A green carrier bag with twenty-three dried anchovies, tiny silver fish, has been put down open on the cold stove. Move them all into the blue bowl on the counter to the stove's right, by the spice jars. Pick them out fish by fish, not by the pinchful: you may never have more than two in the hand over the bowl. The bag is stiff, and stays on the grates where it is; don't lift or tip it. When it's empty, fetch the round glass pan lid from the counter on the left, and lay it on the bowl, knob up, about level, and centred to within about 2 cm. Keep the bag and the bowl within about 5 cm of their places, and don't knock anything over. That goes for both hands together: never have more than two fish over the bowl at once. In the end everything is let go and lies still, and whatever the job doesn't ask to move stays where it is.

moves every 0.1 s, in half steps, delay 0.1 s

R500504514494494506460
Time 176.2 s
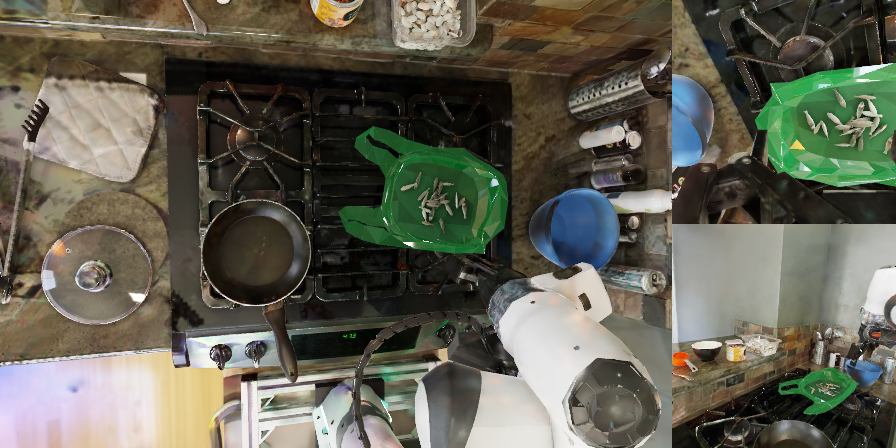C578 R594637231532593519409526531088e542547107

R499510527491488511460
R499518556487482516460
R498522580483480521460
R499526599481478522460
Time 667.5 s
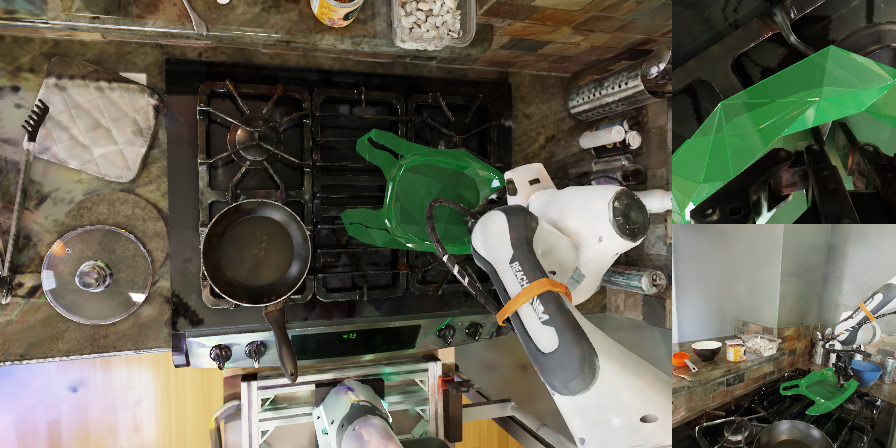C578 R612678252500600501450500413016e566546165

R509500506
R510500508
R509500506
R507500507
R506502508
R503502508
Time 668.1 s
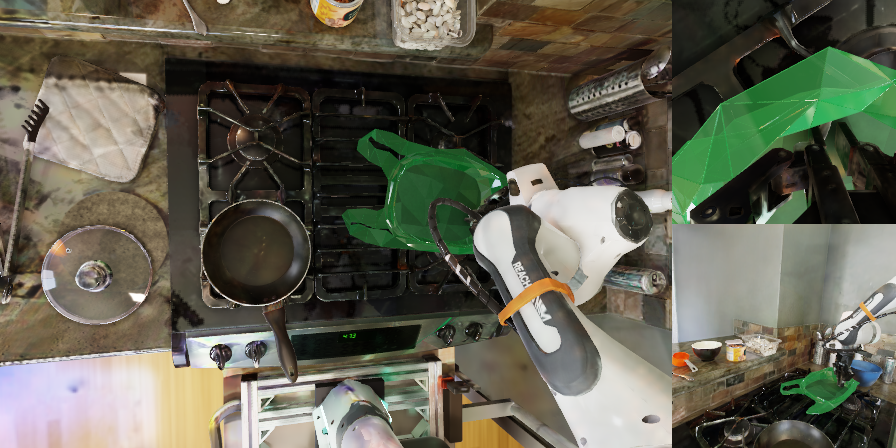C578 R613677252500600501449501414016e566546165

R500504507
R498504504
hold
hold
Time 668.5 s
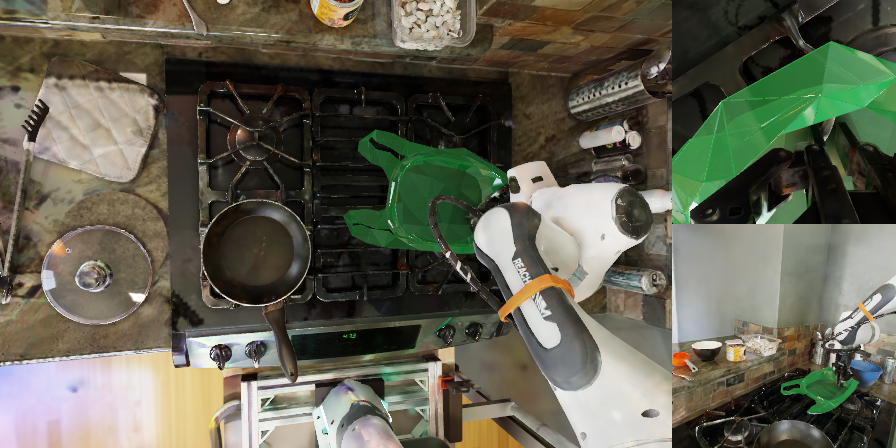C578 R613678253500600501450501414016e566547166

hold
hold
R498500497498500501483
R498500497498500501483
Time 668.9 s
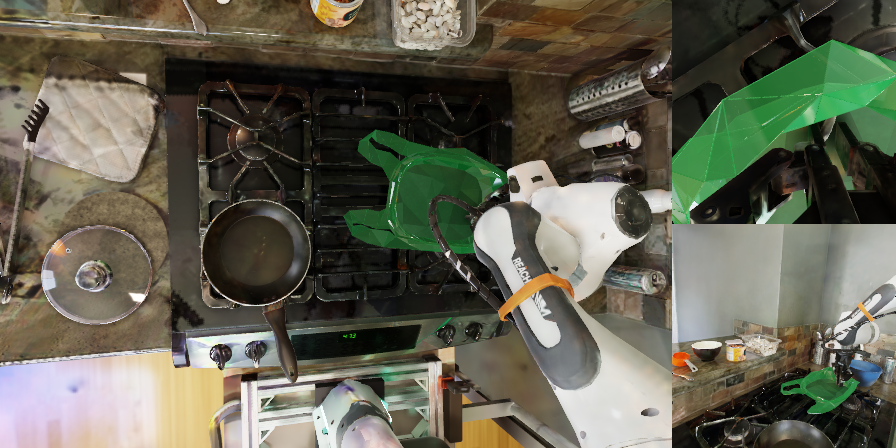C578 R613678253500600501450501414015e566547166

R498500497498500501486
R498500497498500501493
R498500497498500501493
R498500497498500501494
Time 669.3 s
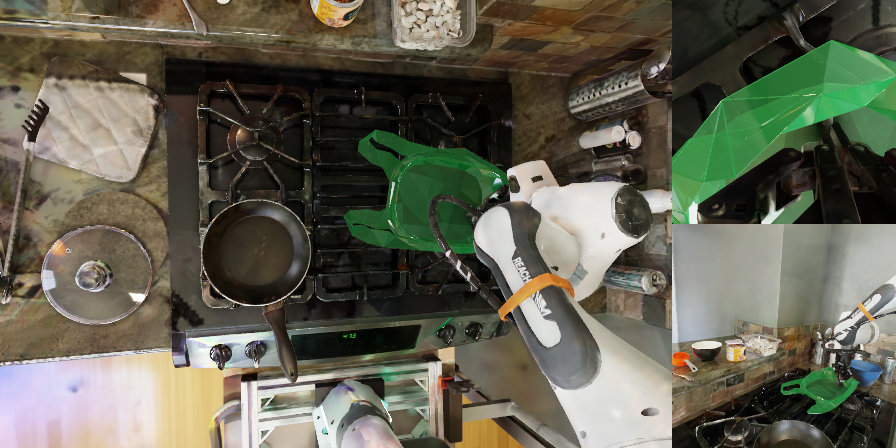C578 R613678253500600501450501414006e566547166

hold
hold
hold
hold
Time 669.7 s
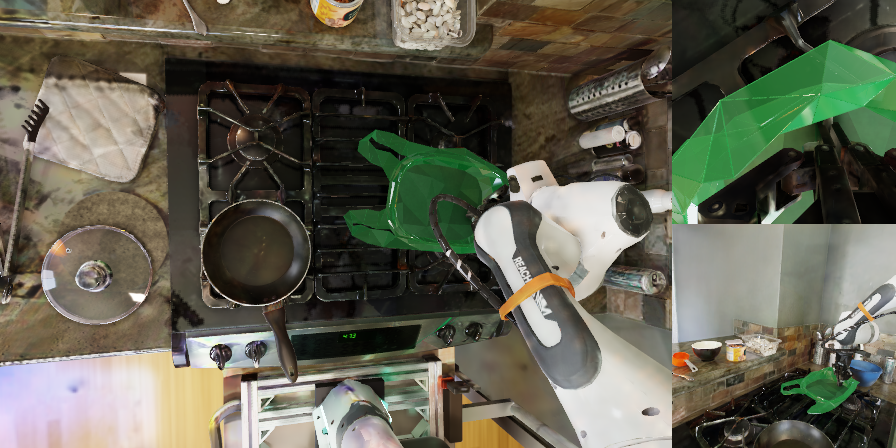C578 R613678253500600500450500414006e566547166

R494490502
R488482503
R482458505
R480434506
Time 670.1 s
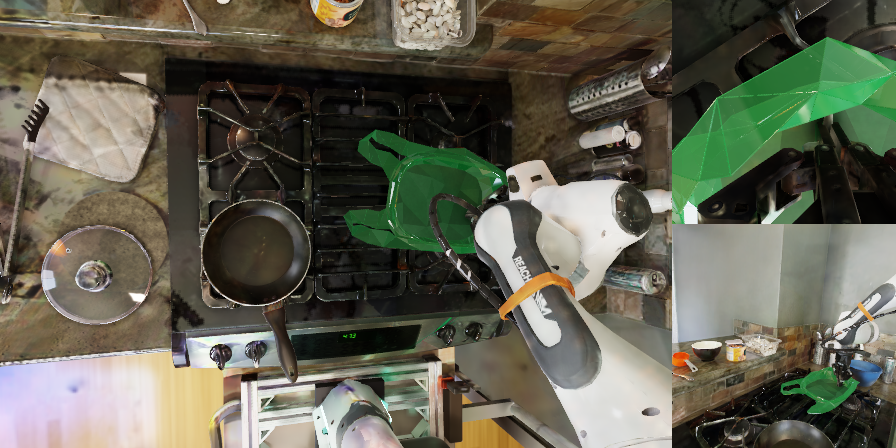C578 R612678253499600499450499413006e566547165

R482404505
R487382502
R491380497
R494384494
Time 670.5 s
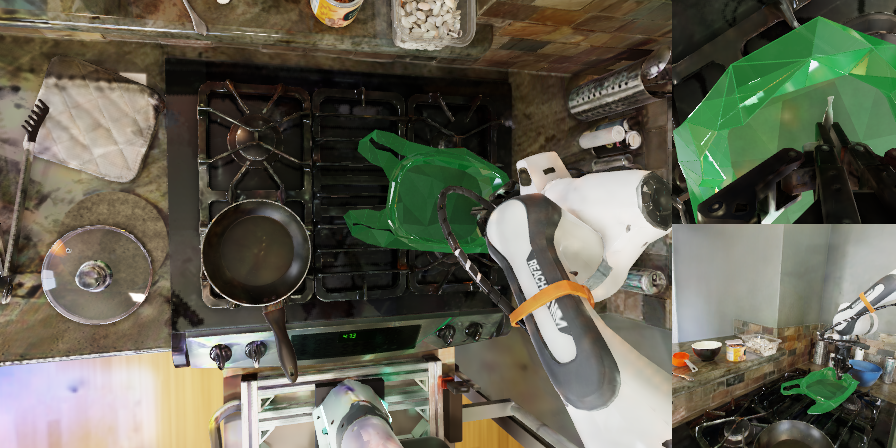C578 R610667254499600499450498413006e564545161

R496420493
R498452494
R499478496
R499490496
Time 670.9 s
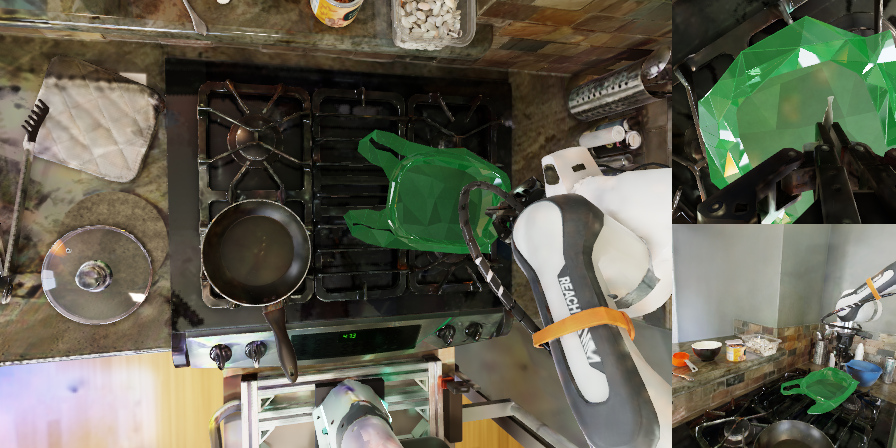C578 R610656254498600500450499413006e561543156

R501494497
R502494496
R504494495
R504494495
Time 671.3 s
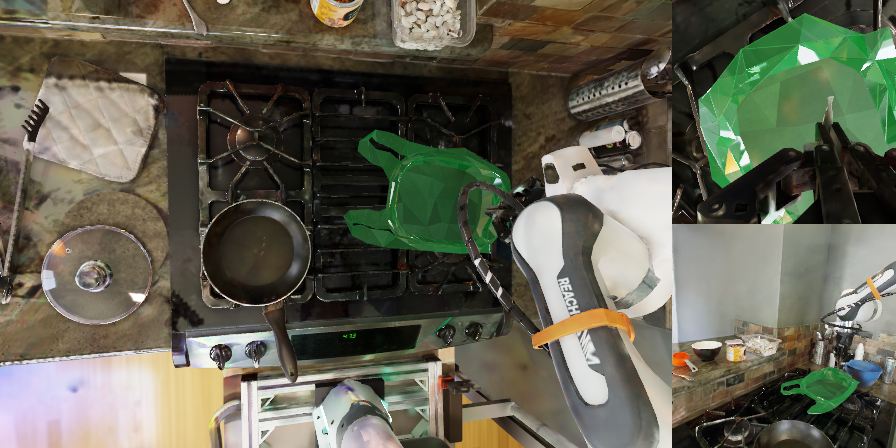C578 R609655254499600500450499414006e561543155

R503498493
R501500494
R501502494
R499504496
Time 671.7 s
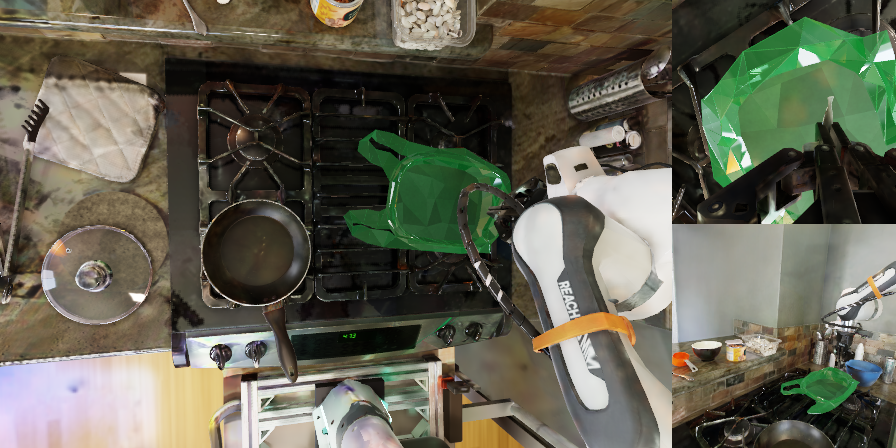C578 R610654254500600500450500414006e561543155

hold
hold
hold
hold
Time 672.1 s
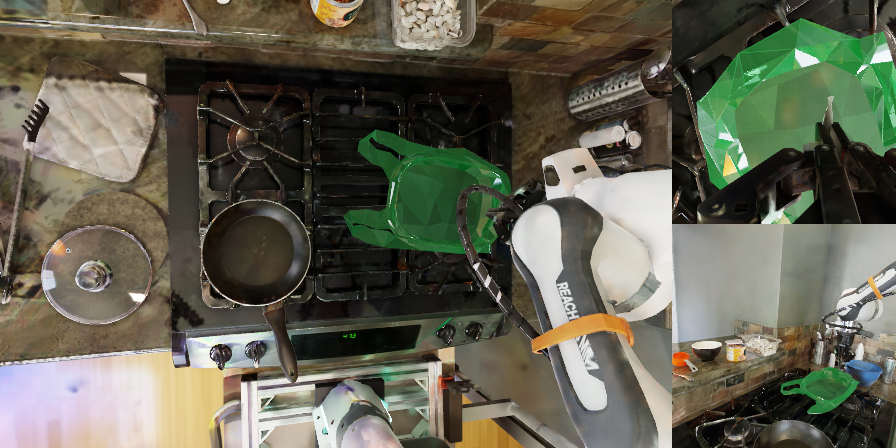C578 R609655253500600499450499414006e561543154

hold
R516498499502506499494
R529496497502514499494
R558494493502518499494
R578490491502520499494
R595490492500522500494
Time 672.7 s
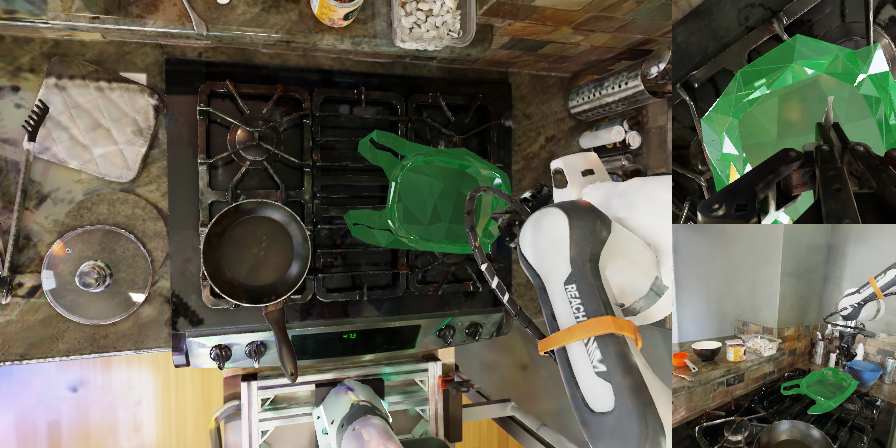C578 R613654252500600500445500417006e561543154

R603490496500522500494
R604496498498522501494
R602502501497522502494
R602506501497522502494
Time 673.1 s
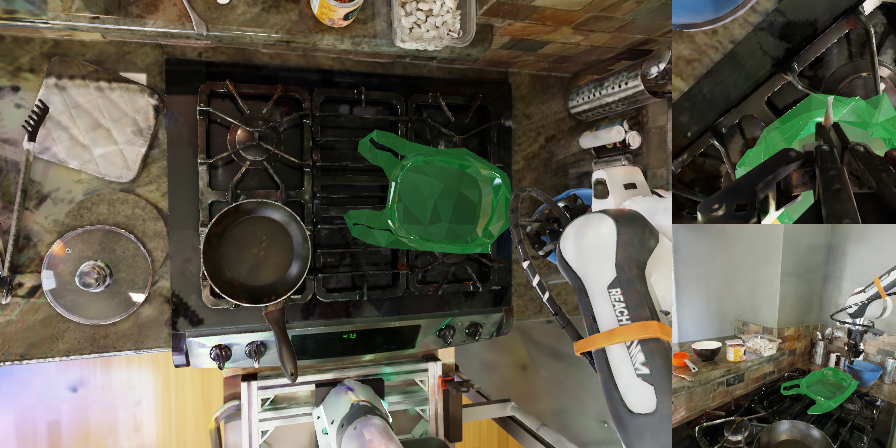C578 R628652248501600501436502423006e564543155

R602508504498522504494
R602508504498522504494
R602508504498522504494
R600506505499522506494
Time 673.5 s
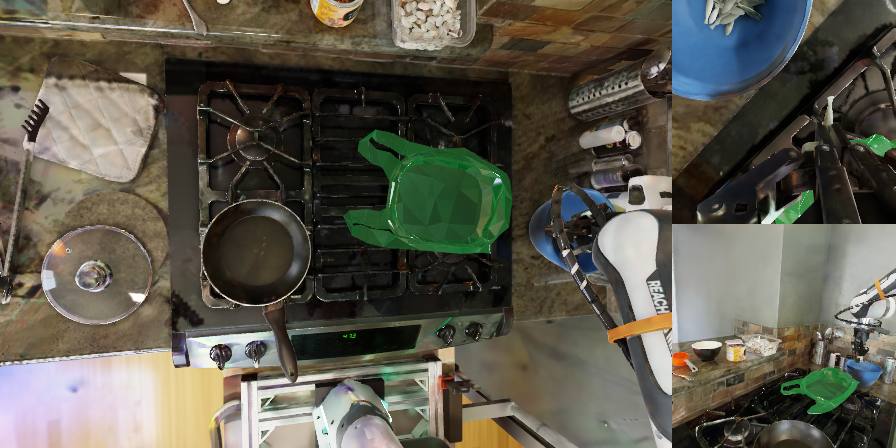C578 R642652245502600501428502431006e568545158

R599506508499522506494
R599510508500524507494
R600514510500524507494
R599526508500524507494
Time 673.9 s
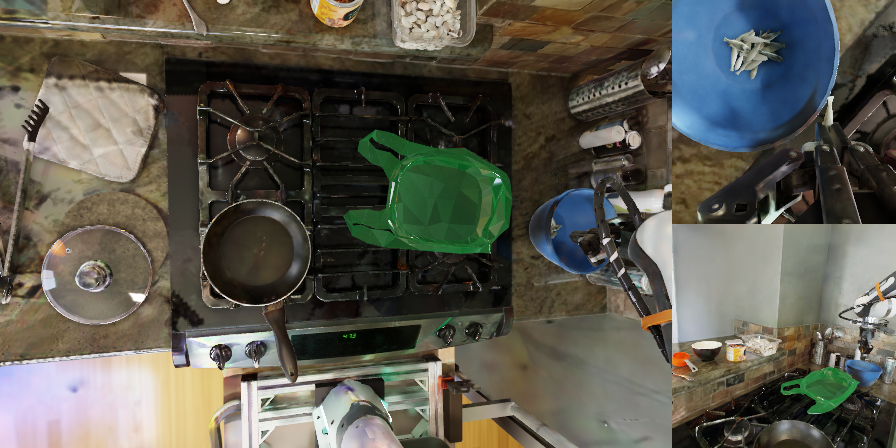C578 R657652242503600500421502439006e574547162

R598538509499522506494
R590556512501522504494
R579570514501522504494
R565584519501520504494
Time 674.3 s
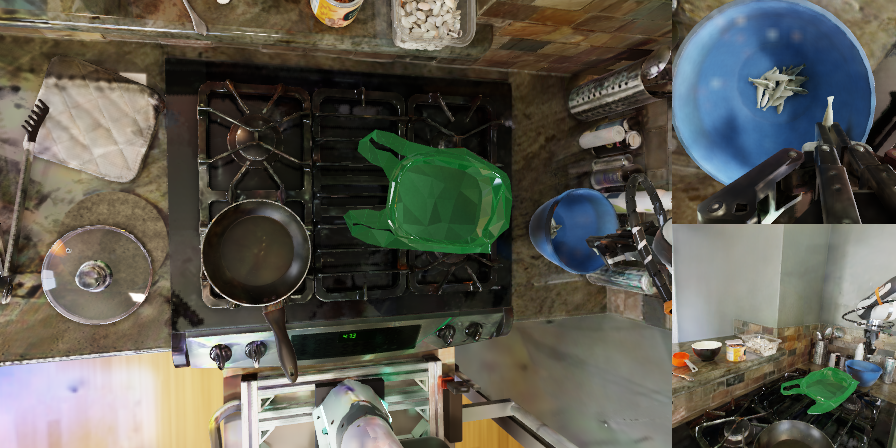C578 R670656240502600499414501449006e580552168

R558594522502516503494
R546598525504510502494
R534594525503506501494
R527578525
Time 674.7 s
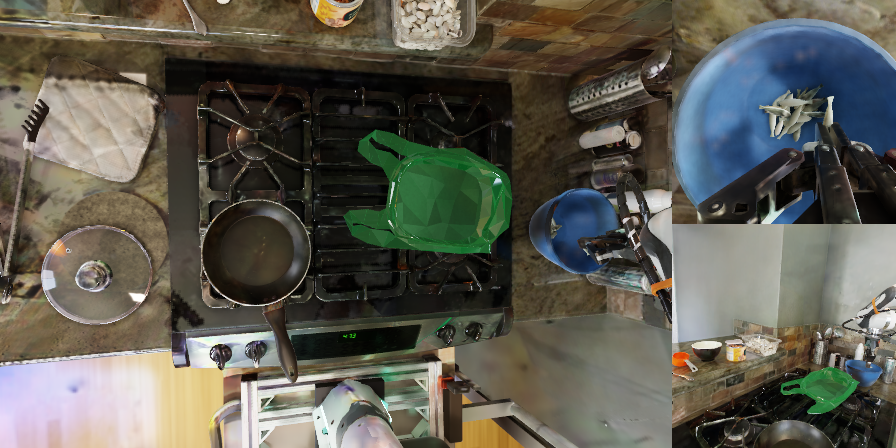C578 R676668239500600498411499455006e586557173

R519566525
R515554526
R515546526506502501494
R514540524506502501494
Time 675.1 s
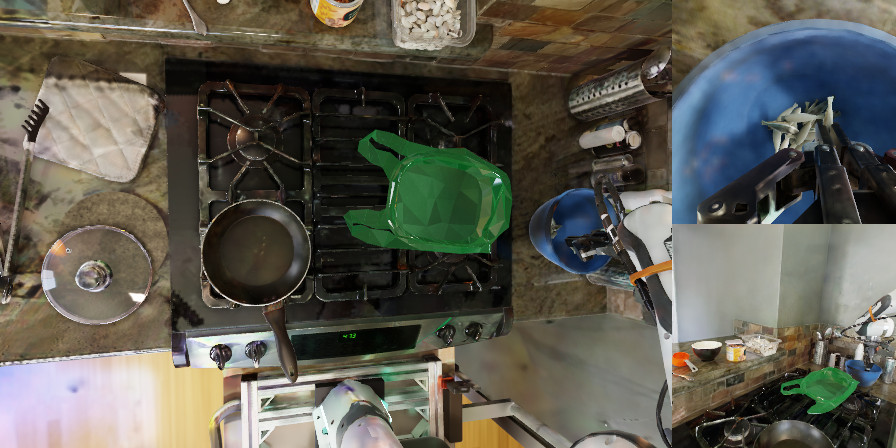C578 R677677239500600497410499456006e589560176

R513536523506500501494
R513534523
R513532523
R512528521
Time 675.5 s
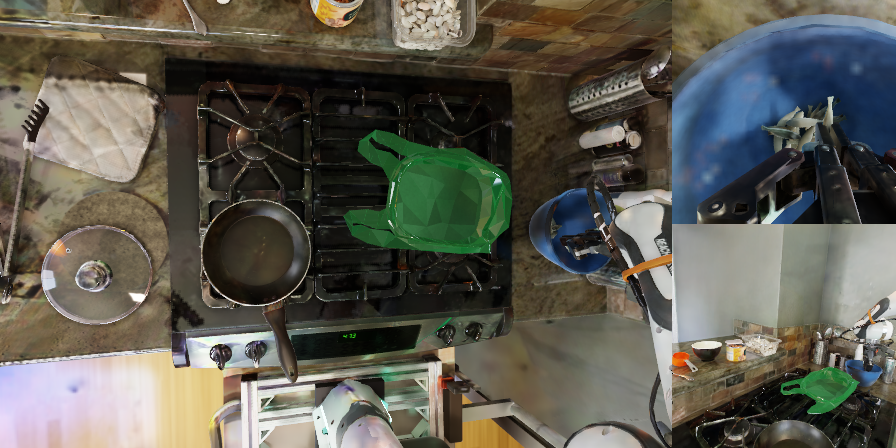C578 R677680239500600497410499456006e590562177

R512528521
R512528521
R512524521
R512520521
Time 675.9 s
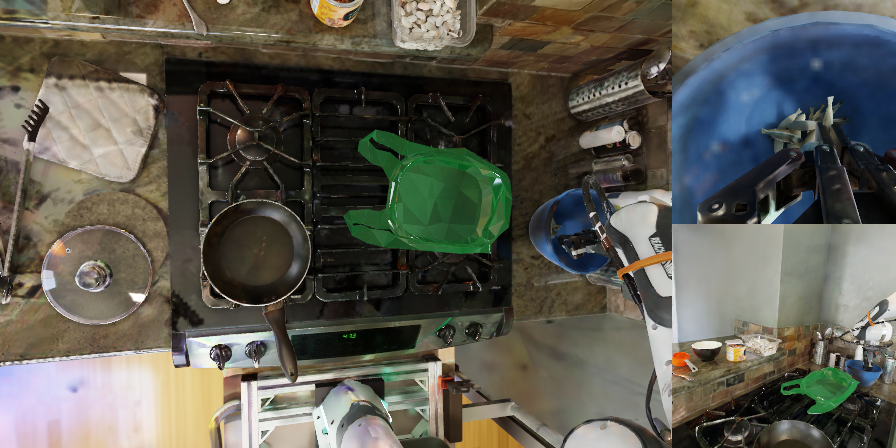C578 R677682239500600497410499456006e591563178

R511516519506500501516
R511514519507500500516
R511514517504498499515
R509510511503498501507
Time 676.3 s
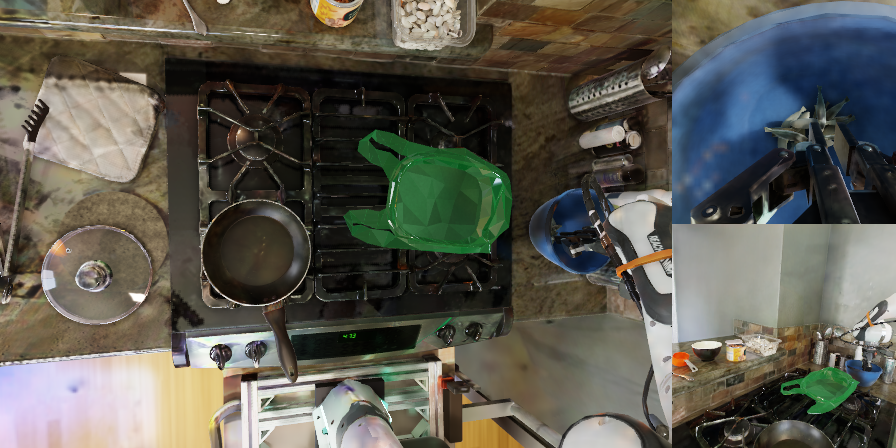C578 R677684241500600499410499457018e591563179

R507506507
R502502503
R500498500
R497496499
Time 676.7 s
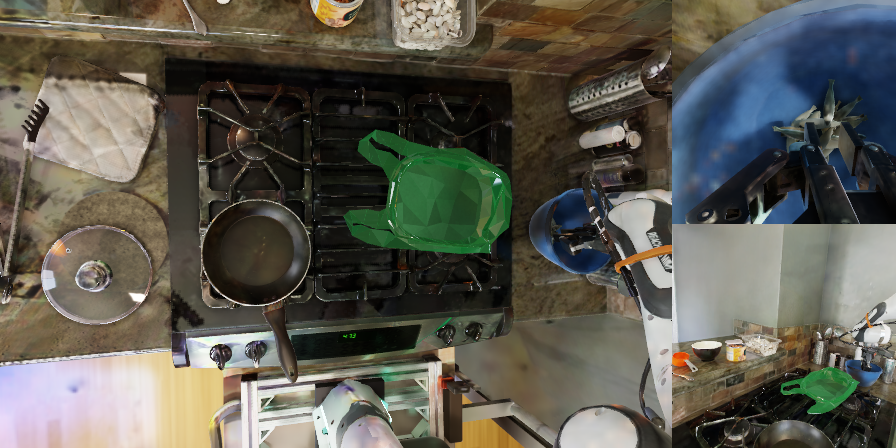C578 R679685242500600500410500456022e592565180

R496496498
R496498498
R496498498
R496498498
R496498498
R496498498
R496498498
R496498498
R496498498
R498498497
R498498497
R498498497
R496498498
R496498498
R496498498
R498498497
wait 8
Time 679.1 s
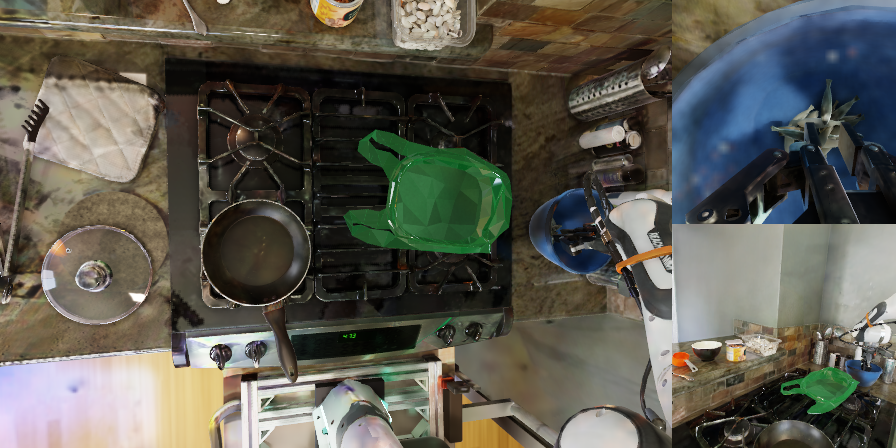C578 R678685242499600500410499456022e592564179

hold
R501478502
R501456502
R500414500
R500378500
R491358497
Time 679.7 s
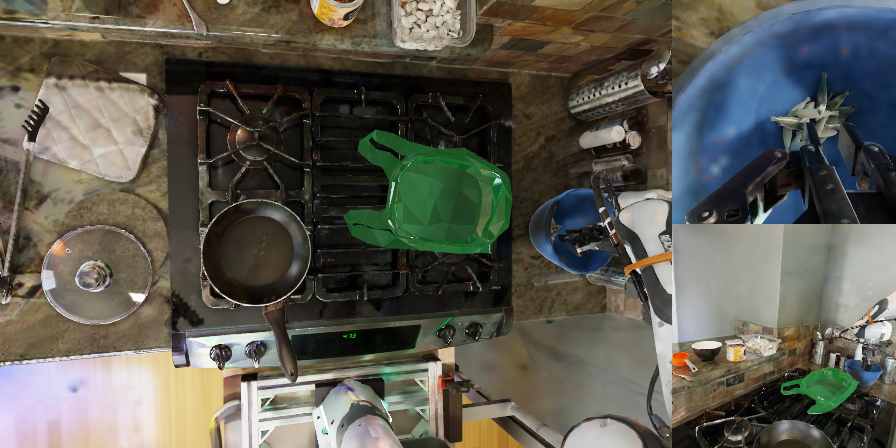C578 R678678242499600501410499456022e590562177

R484350494
R453368491495502496500
R426388490495502496500
R407428490495502496500
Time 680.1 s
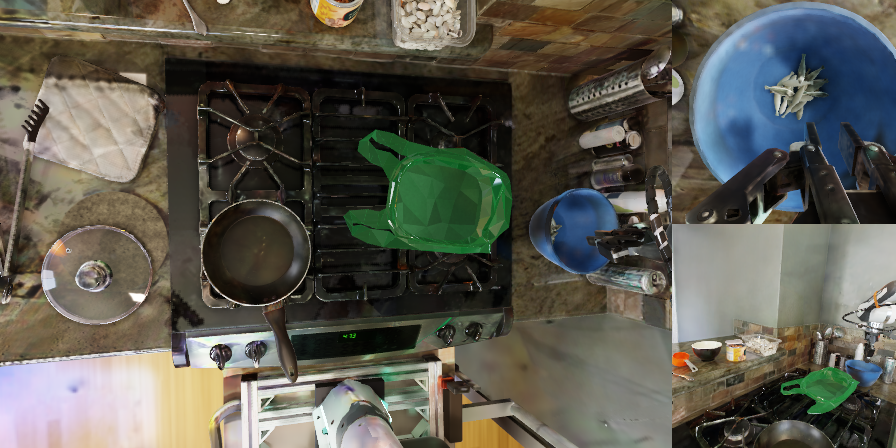C578 R674657242498600502411500455022e584554170

R396460488495502496500
R397480482495502496500
R398494481495504496500
R403498481497504495500
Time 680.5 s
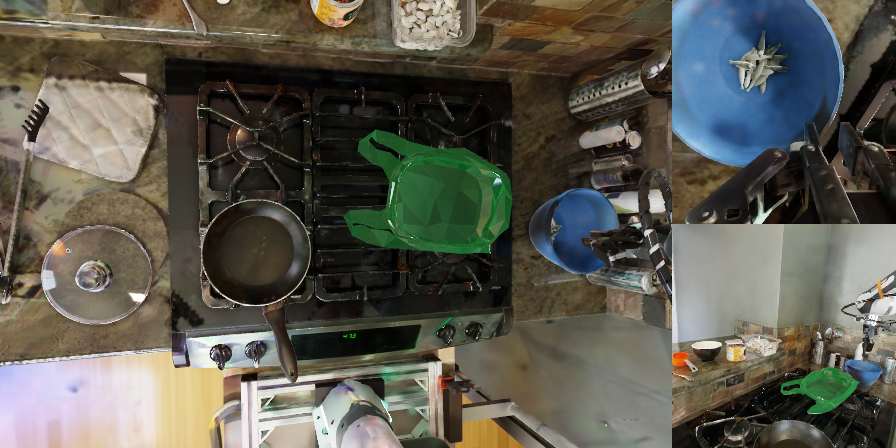C578 R659649241498600501411499455022e575548163

R405500484498504494500
R407502487500504493500
R408500489500502493500
R411500490500502493500
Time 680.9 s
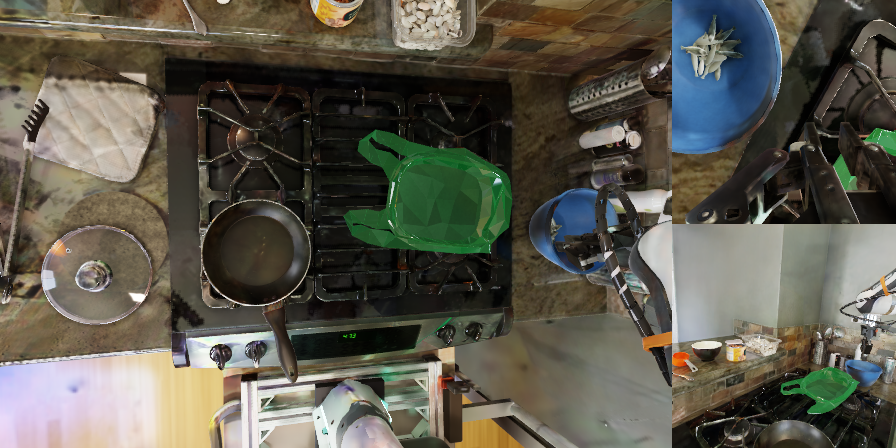C578 R643649239497600500411497455022e568544156

R412500491500502493500
R412500491502504492500
R413500493502504492500
R413498493502504492500
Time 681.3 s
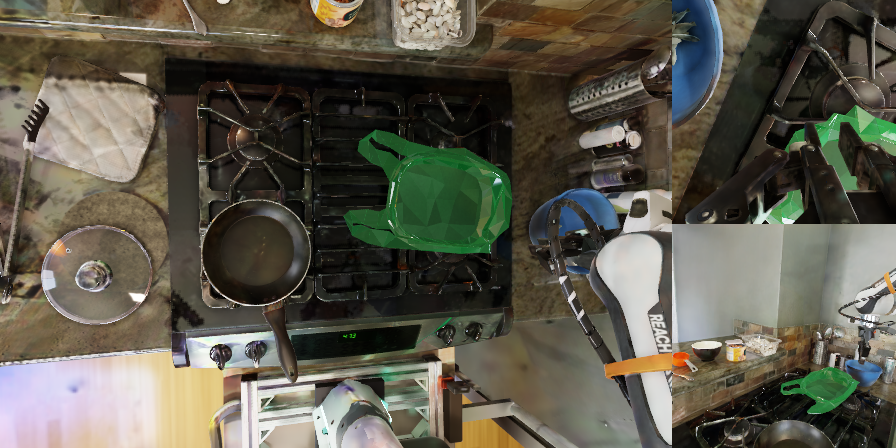C578 R628649238496600499411496455022e562542149

R413498493502504492500
R415498495504504492500
R415498495504502492500
R413498496504502492500
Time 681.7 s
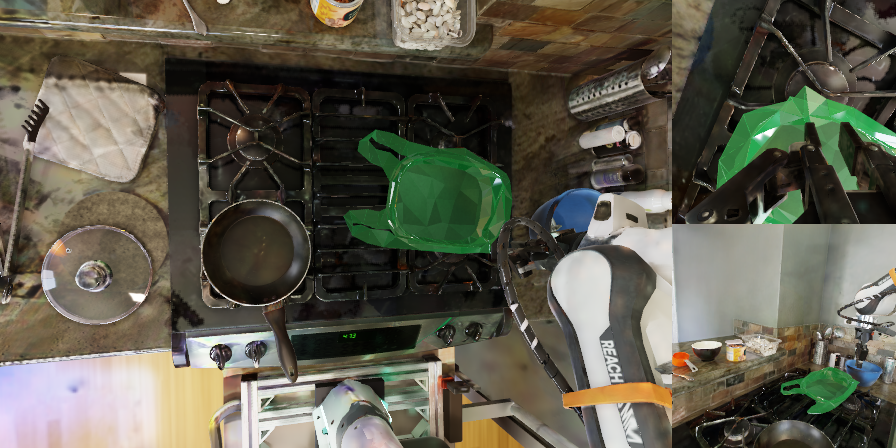C578 R613649236497600498411496455022e556541142

R414496497503504493500
R412496498503504493500
R412496501504504495500
R411496500504504495500
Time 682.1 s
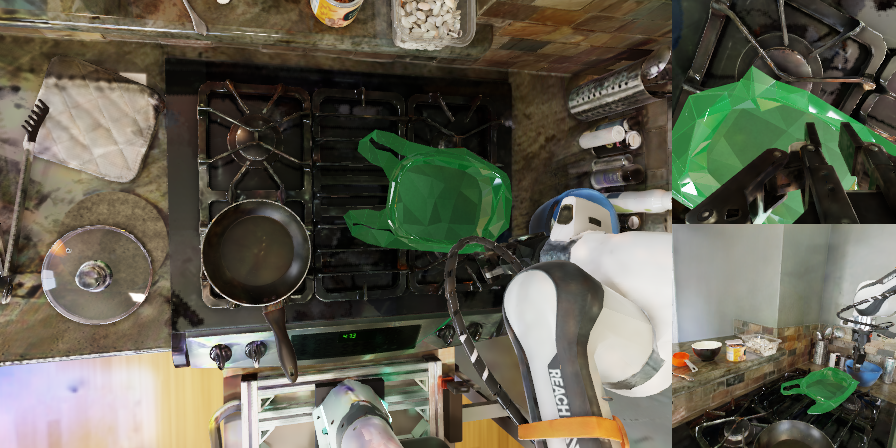C578 R599649235498600498411497455022e551540135

R409496501505504497500
R406496500506504498500
R405494501506504498500
R403494502506504498500
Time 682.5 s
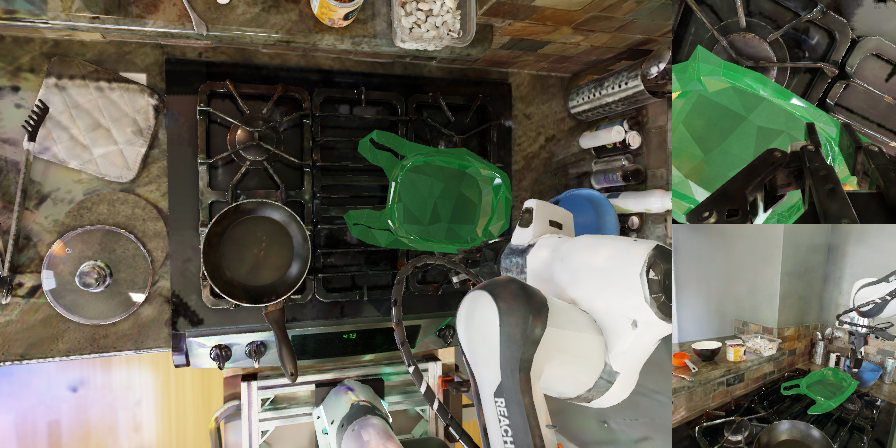C578 R585649233500600497411499454022e547541129

R401494504507504500500
R401494504506506501500
R401494504506506501540
R401492504506504501540
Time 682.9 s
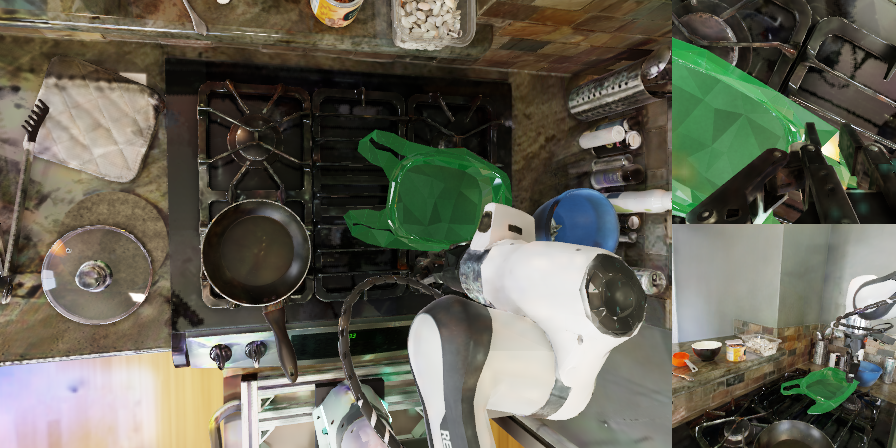C578 R571649232501600498411500454023e545542123

R400492505504504502540
R398492503504504502540
R397492501504504502536
R397492501503504501527
